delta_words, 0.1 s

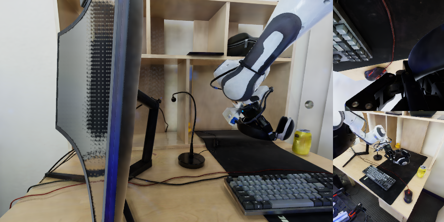R 419 200 602, 62 78 -5, 19 -9 98, 16. Camera 343, 0 17 99, 100 0 0

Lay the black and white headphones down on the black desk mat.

R right 17 down 46 away 1 cw 4 tipright 6 close 15
